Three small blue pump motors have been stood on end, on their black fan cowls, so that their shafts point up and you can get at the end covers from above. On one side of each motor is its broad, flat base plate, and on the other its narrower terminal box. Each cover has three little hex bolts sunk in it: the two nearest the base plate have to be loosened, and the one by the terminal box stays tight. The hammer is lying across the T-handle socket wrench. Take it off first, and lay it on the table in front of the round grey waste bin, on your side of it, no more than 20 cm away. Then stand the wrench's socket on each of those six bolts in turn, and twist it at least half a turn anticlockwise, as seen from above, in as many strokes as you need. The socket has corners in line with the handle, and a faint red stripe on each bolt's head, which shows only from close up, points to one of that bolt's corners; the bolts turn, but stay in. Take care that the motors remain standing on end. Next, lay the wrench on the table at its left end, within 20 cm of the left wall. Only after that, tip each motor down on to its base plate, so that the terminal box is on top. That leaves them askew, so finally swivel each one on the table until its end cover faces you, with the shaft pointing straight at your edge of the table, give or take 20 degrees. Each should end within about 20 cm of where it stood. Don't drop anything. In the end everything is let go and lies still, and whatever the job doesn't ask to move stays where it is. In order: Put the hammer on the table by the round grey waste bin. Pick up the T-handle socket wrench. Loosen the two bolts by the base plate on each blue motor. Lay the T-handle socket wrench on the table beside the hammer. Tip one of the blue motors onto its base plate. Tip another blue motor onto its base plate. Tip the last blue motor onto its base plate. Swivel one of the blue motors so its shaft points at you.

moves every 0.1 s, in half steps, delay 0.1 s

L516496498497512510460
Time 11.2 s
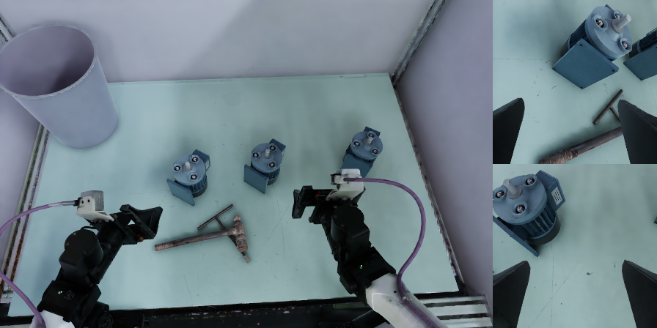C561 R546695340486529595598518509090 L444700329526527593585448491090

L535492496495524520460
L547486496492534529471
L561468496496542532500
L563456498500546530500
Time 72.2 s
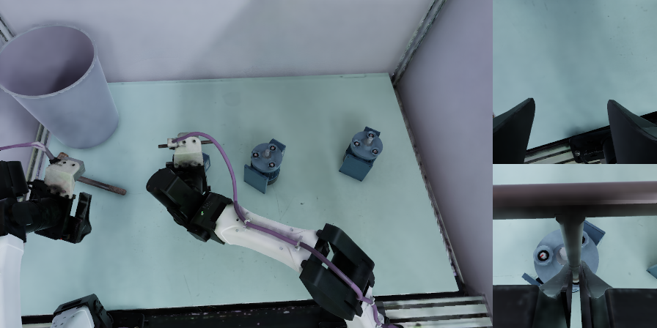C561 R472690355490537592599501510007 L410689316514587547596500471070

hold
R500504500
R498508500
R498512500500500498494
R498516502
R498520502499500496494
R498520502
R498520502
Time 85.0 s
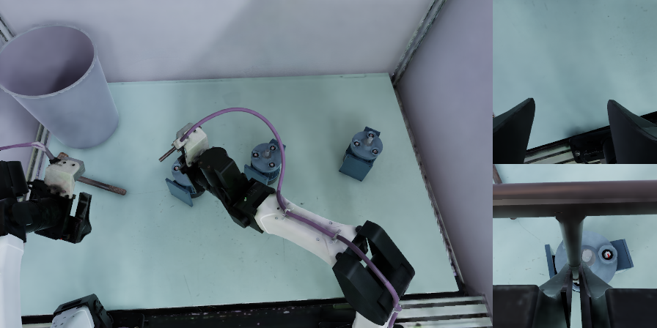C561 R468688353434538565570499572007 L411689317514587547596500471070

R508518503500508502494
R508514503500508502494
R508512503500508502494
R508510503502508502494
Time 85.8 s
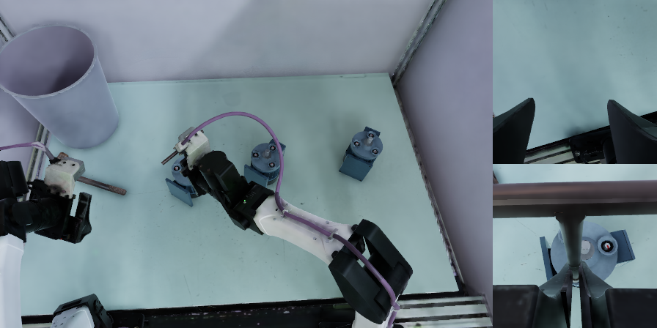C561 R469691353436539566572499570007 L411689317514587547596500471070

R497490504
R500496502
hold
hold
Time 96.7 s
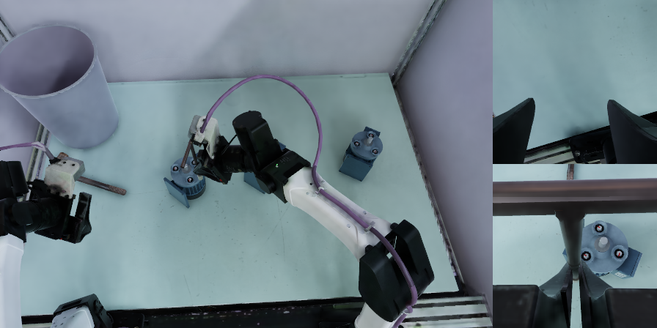C561 R474679346412541524527503596007 L410689317514587547596500471070

R475484555507562505494
R472484557507564507494
R468474560512562514494
R463462564517560520494
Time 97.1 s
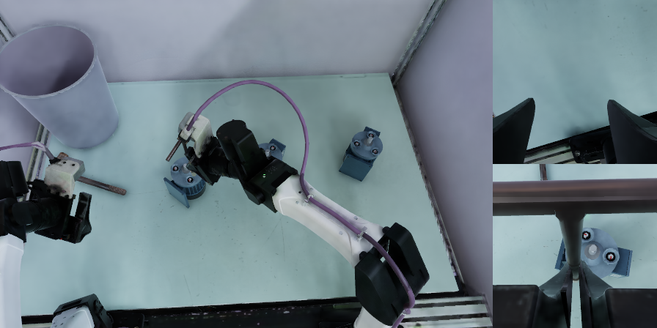C561 R470680349421543544549502587007 L410689317514587547596500471070

R473468549521552525494
R483474534521546527494
R499494522517536520494
R513522512509528511494
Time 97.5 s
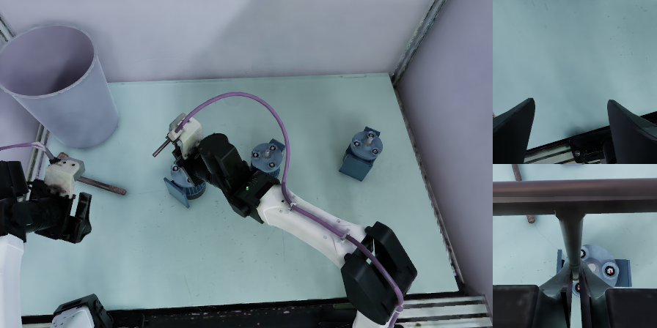C561 R465680351427535559563500578007 L410689317514587547596500471070

R519524509505520507494
R515506512507516507494
R511502511507512507494
R507500511505510505494
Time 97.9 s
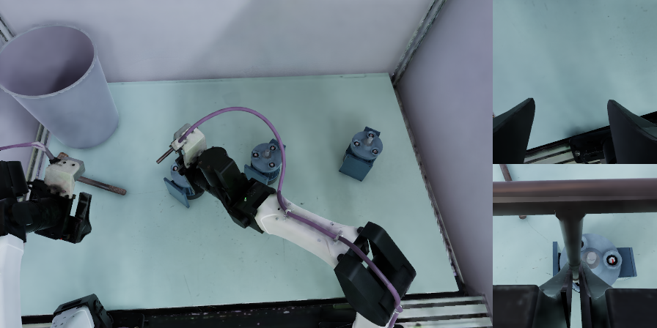C561 R467686351431536562567500574007 L410689317514587547596500471070

R507506509504508503494
R507508507504508503494
R507514507502508500494
R507520507502508500494
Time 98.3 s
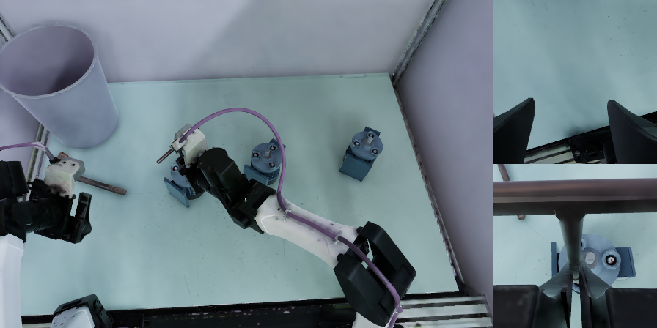C561 R467687351431536562567500574007 L410689317514587547596500471070

R505522509500508500494
R507528507500508498494
R505526509500508498494
R507520507500508498494
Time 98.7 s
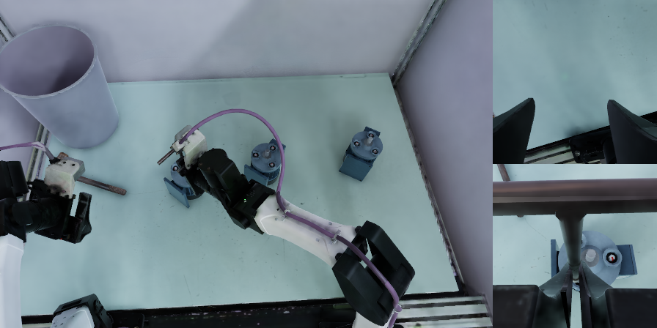C561 R467688351431538562567501574007 L410689317514587547596500471070

R507514507502508500494
R507510507502508500494
R507510507502508500494
R507510507502508500494
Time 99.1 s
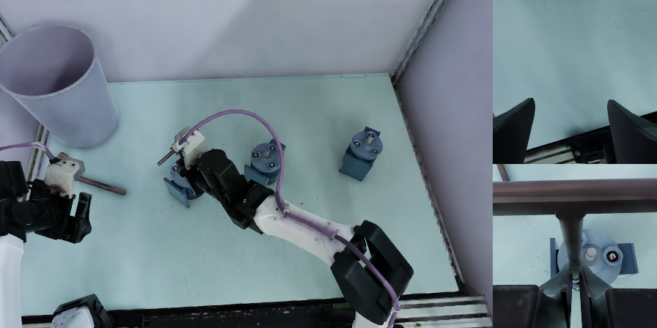C561 R467689351432538562567500574007 L410689317514587547596500471070

R505508507502506500494
R503504506
R499500506
R497498504
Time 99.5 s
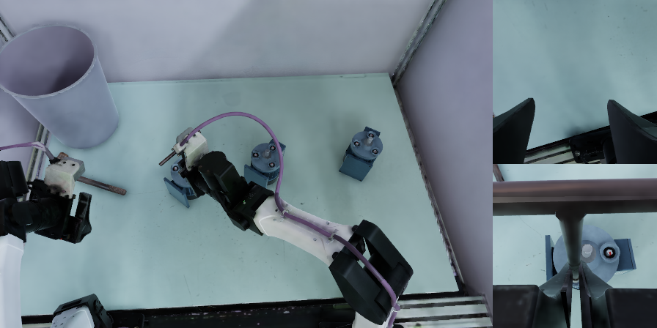C561 R468690352434538564569500572007 L410689317514587547596500471070

hold
hold
hold
hold
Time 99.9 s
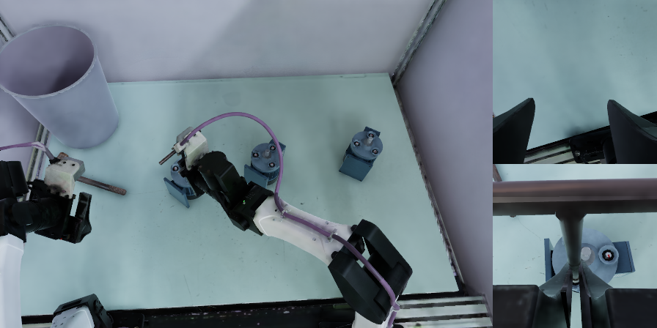C561 R468690352433537565570500572007 L410689317514587547596500471070

hold
R500506500
R500510500
R500514500498500498493
R500516500
R498514500
R500514500498500498494
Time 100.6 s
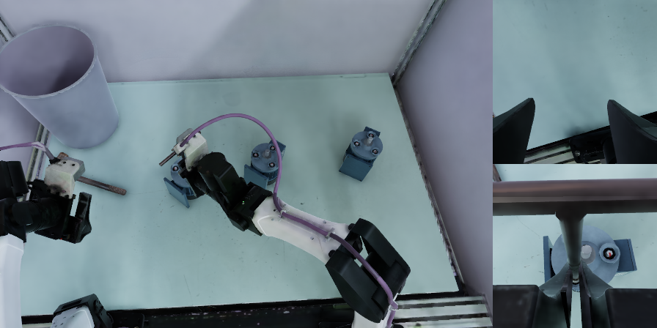C561 R468692352434538564570500572007 L410689317514587547596500471070

R500514500
R500516500496500497494
R500500500500500500494
hold
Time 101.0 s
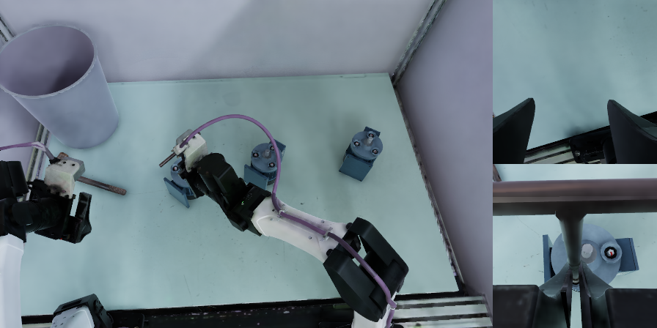C561 R467693352434539564570500572007 L410689317514587547596500471070

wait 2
R507524495495500493494
R513548490490500487493
R508542489490490487494
R502536488491480489493
R496530487493468489494
R486526480493458493494
R486526480491448493493
R486526480491442495494
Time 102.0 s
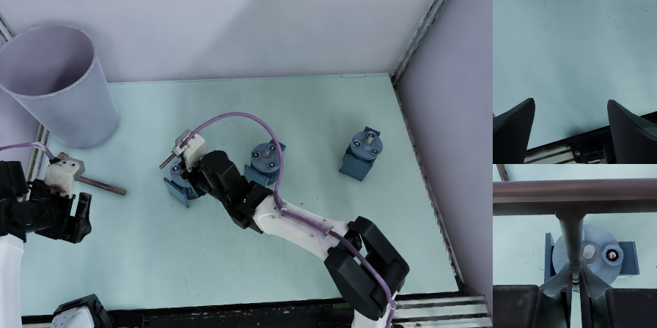C561 R467693352427539557561499579007 L410689317514587547596500471070

R488520480493440495493
R490514481494440497494
R496510483497442496493
R498504484498442498494
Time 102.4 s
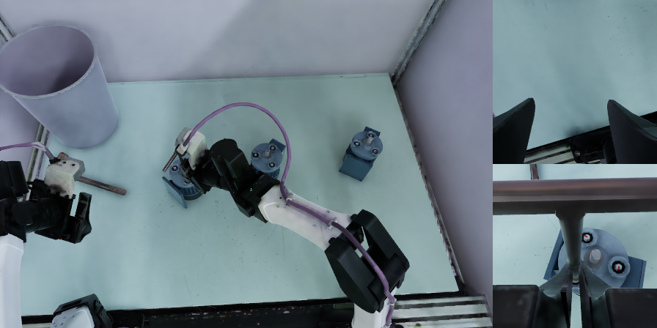C561 R466693350415538537541501591007 L410689317514587547596500471070

R500498486500442498493
R502494486500444500493
R504494488500446500493
R507494491500450500494
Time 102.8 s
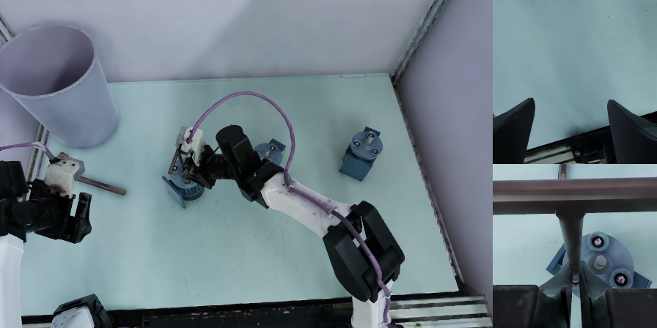C561 R465693349409537516518502598007 L410689317514587547596500471070

R506492497502456500493
R508490501502464500494
R507488507504476501494
R506486513504486501494
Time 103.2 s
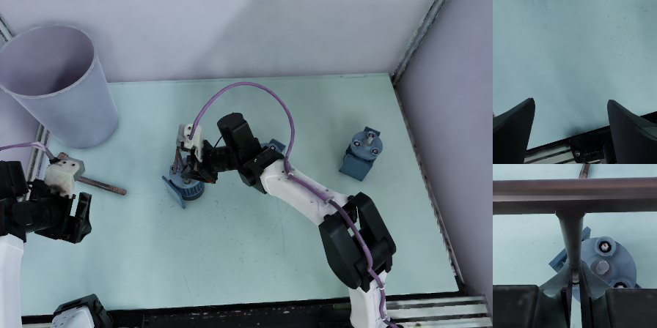C561 R465693349407537501502503600007 L410689317514587547596500471070

R506482517506504503494
R506476519506518503494
R508452517509518505494
R510426513515516508494
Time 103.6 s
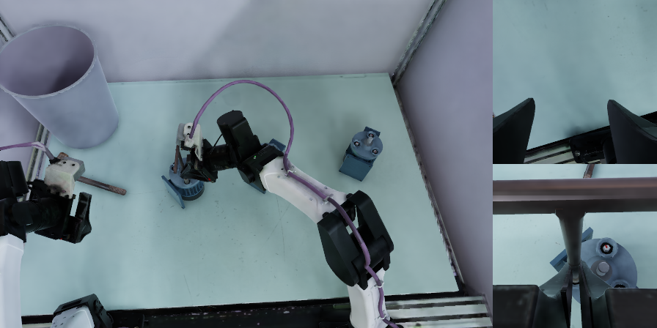C561 R465693349407536501503504600007 L410689317514587547596500471070

R517402510521512511494
R517378506526508516494
R526384489521512511494
R531402476513514506494
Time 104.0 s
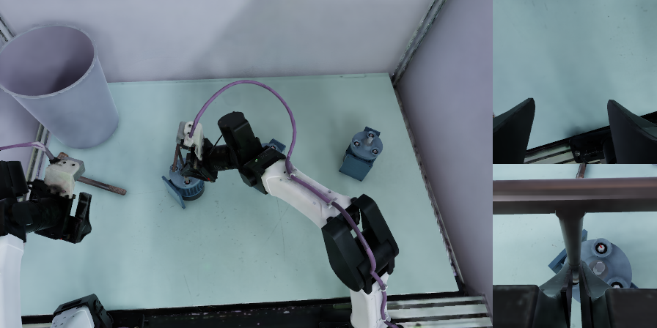C561 R465687350406534508508498600007 L410689317514587547596500471070

R535436464502516500494
R528460471498512498494
R522478471494510497494
R520482470494510497494
